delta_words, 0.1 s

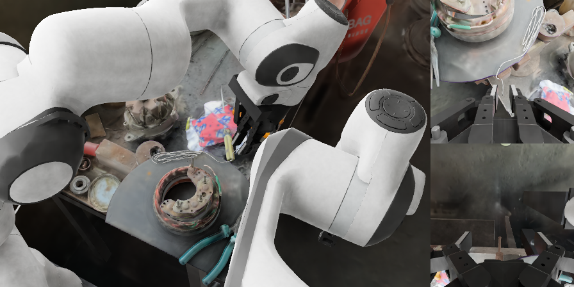R 205 796 296, 0 100 -1, -43 -1 -90, 85. L 55 860 471, -39 89 -23, -50 0 86, 17. Camera 1102, 0 88 48, 100 0 0

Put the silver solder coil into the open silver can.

L left 4 down 3 near 3 tipaway 1 ccw 1 tipright 1 open 1
